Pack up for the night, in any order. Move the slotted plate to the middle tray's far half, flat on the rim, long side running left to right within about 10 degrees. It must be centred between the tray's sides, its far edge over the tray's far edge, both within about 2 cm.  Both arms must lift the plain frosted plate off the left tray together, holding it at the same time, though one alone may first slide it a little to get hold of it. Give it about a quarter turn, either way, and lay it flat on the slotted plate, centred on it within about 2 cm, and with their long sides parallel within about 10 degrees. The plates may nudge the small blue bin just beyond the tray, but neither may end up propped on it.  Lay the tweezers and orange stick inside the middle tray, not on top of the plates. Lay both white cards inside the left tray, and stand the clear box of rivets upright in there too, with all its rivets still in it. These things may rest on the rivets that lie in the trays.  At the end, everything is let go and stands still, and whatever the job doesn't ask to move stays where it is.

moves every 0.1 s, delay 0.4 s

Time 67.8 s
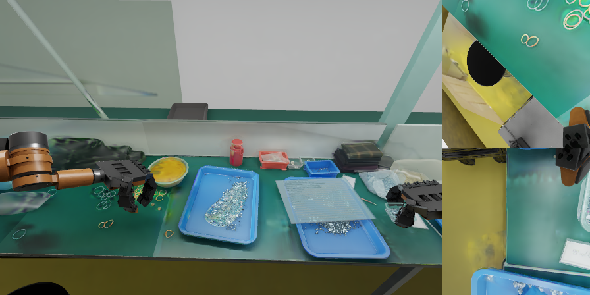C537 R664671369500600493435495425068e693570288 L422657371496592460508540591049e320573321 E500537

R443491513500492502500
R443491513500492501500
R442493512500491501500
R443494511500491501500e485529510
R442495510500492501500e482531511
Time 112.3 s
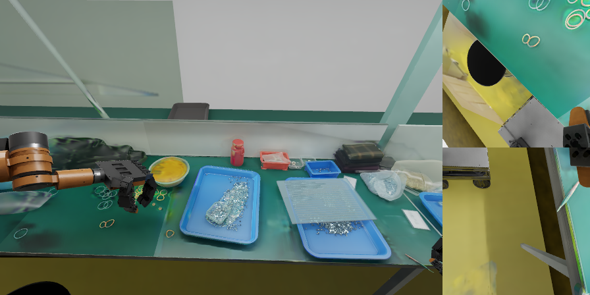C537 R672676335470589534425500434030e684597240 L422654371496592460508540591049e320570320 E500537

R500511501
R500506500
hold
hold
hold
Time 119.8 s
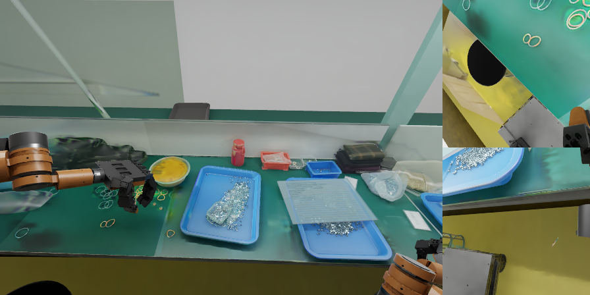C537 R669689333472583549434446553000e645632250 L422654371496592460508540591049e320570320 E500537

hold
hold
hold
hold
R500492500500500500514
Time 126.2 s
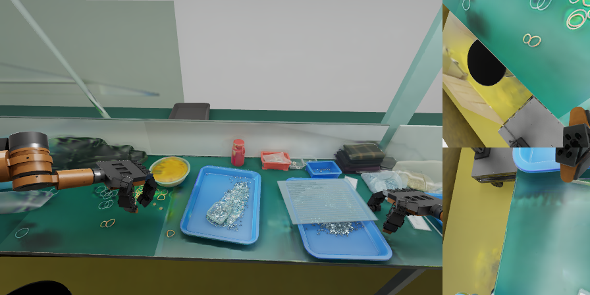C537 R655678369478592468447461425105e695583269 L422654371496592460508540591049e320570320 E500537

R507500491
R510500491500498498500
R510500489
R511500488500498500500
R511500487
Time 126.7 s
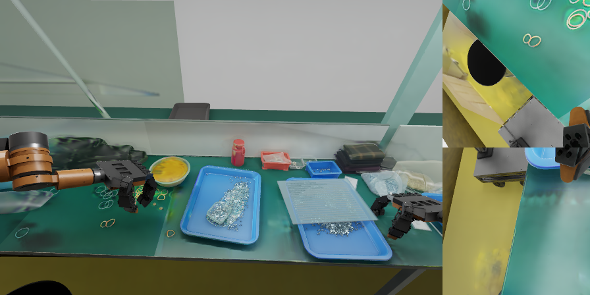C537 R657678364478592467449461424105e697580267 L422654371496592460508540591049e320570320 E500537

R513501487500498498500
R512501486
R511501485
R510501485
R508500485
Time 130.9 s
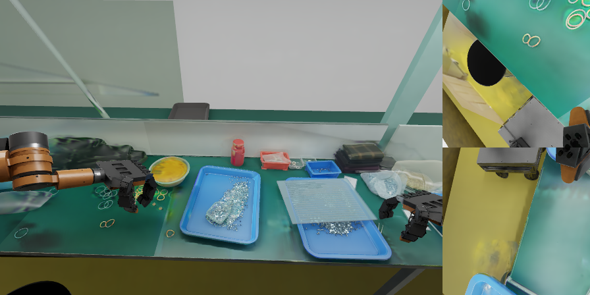C537 R659673359484594469454465419102e699569267 L422654371496592460508540591049e320570320 E500537

R503502493
R507501490
R509500489500499499500
R511500489500498499500
R512501490
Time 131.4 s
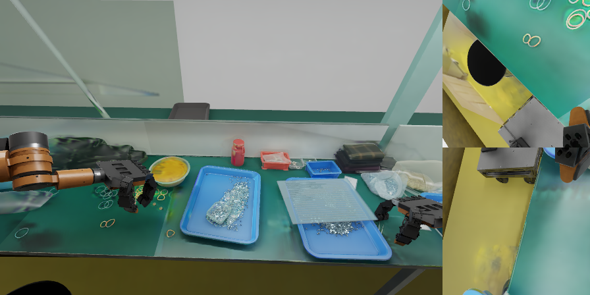C537 R659678358480592467453461421105e698574267 L422654370496592460508540591049e320570320 E500537

R512501489
R511500488
R510501488
R509501487499502500500
R507500486499504500500
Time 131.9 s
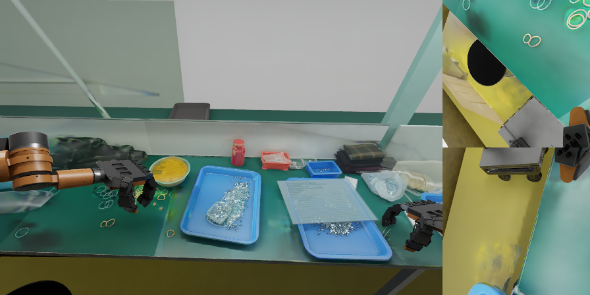C537 R664678352481592467454462420105e699569266 L422654371496592460508540591049e320570320 E500537

R505500485500504500500
R503501484500506500500
R502501484500507500500
R499500484500507501500
R498500484499508501500
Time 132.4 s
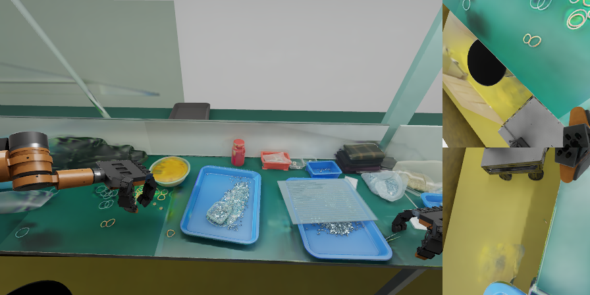C537 R669678345480592467450462422105e699566262 L422654371496592460508540591049e320570320 E500537

R497500485499508501500
R496501485500508501500
R496501488500507501500
R496500490500505501500
R498495497
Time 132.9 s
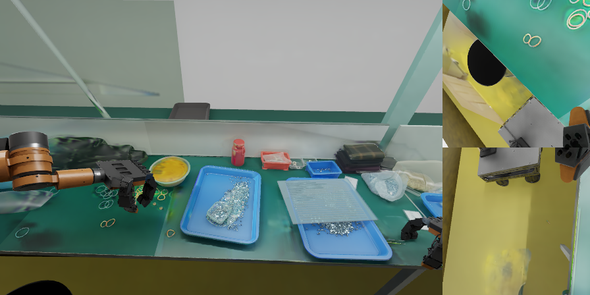C537 R669678338476592470441462429105e699567253 L422654371496592460508540591049e320570320 E500537

R499490504
R503483507500496499500
R506478507500491500500
R499486514506484497482
R491495522512479493482
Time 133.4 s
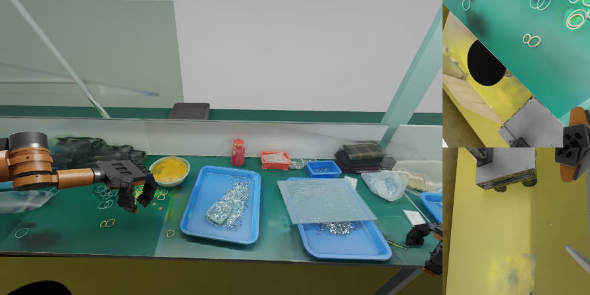C537 R667677333473592472435461435105e697568247 L422654371496592460508540591049e320570320 E500537

R486500526513479493480
R484502527514480494480
R483502527514480494481
R483503527514480494480
R487502521511486496492
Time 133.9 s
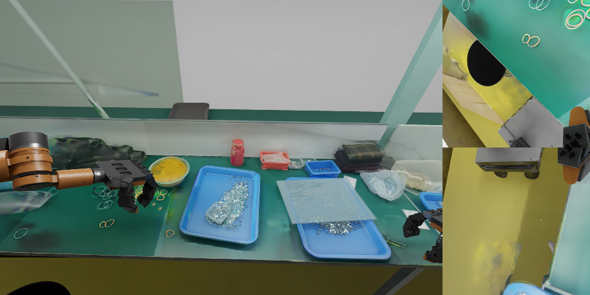C537 R664670343488597479457476413066e699564257 L422654371496592460508540591049e320570320 E500537

R491501514507491497492
R495501507503495498500
R500500502
hold
hold
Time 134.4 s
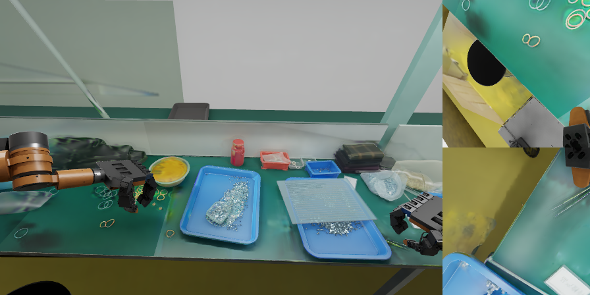C537 R657671354499600499483498401037e698574265 L422654371496592460508540591049e320570320 E500537

hold
R500506502500504500500
R500512504500508500500
R498519504500509501500
R498524505500509501500
R499520503500505501500
R499515500
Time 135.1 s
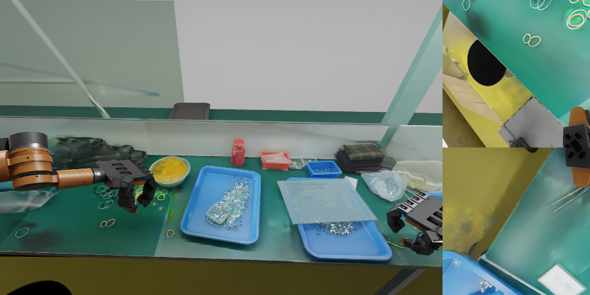C537 R657673356501600500481500402037e697577266 L422654371496592460508540591049e320570320 E500537

R499509500
R499505500
R500504500
R500503500
hold
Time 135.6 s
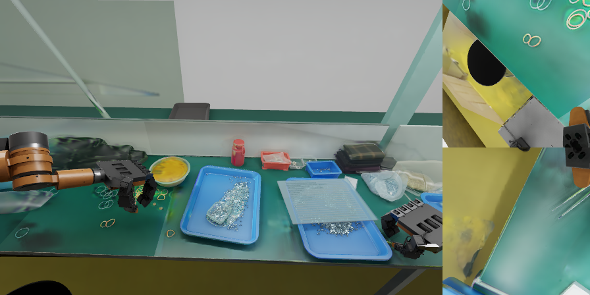C537 R656683357500600500472500404037e694588263 L422654371496592460508540591049e320570320 E500537

R500501500
hold
hold
hold
hold
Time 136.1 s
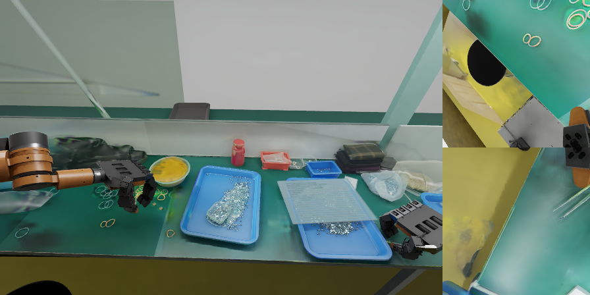C537 R656685358500600500472500404037e693589263 L422654371496592460508540591049e320570320 E500537

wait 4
R500501500500500500493
R500502500500500500493
R500502500500500500494
R500502500500500500494
R499502500500500500493
R499503500500500500494
R500503500500500500494
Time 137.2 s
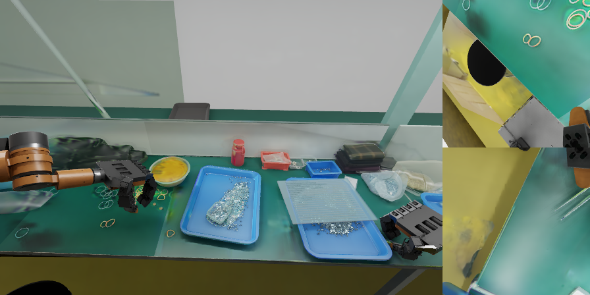C537 R657685358500600500472500404027e693590263 L422654371496592460508540591049e320570320 E500537

R500502500500500500494
R500501500500500500494
R500501500500500500493
hold
hold
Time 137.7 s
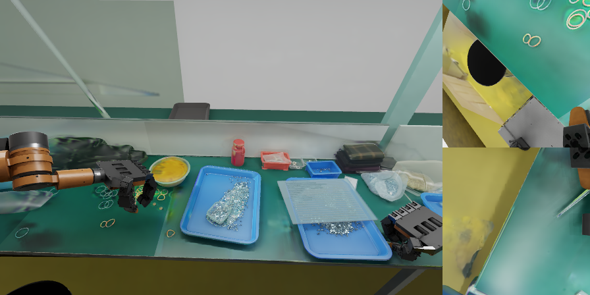C537 R656687358500600500472500404008e692591264 L422654371496592460508540591049e320570320 E500537

R503498498
R505496497
R510495496
R514495494
R515491493
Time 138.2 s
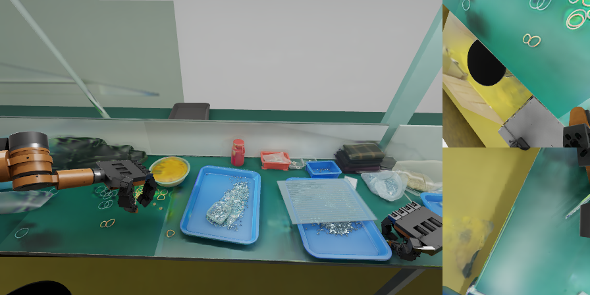C537 R657687357500600500472500404000e692590263 L422654371496592460508540591049e320570320 E500537

R514486494
R509480497
R504475498
R502481499
R501489499
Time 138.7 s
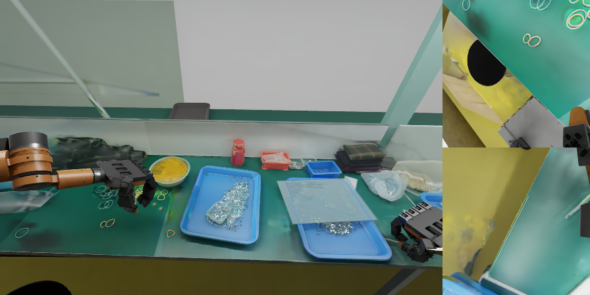C537 R663683355500600500472500404000e694585262 L422654371496592460508540591049e320570320 E500537

R500495499
R501500500
hold
hold
hold
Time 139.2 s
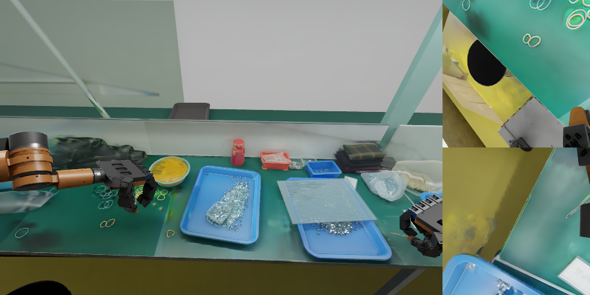C537 R664673354500600500472500404000e697576262 L422654371496592460508540591049e320570320 E500537

R494505503499500498500
R489510506499500497500
R487511507499500496500
R488513507498500494500
R492511504498500495500
R497509501499500496500
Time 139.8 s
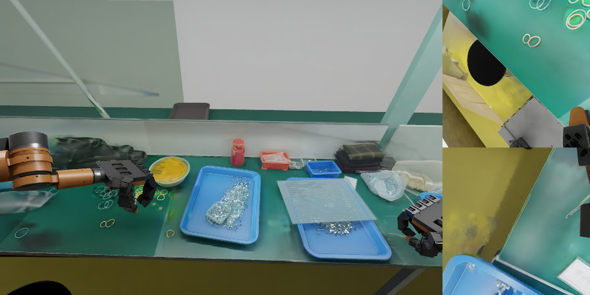C537 R663675355503600499472500404000e697577262 L422654371496592460508540591049e320570320 E500537

R499509500499500495500
R499508500498500495500
R499507500498500496500
R500507500499500496500
R500504500
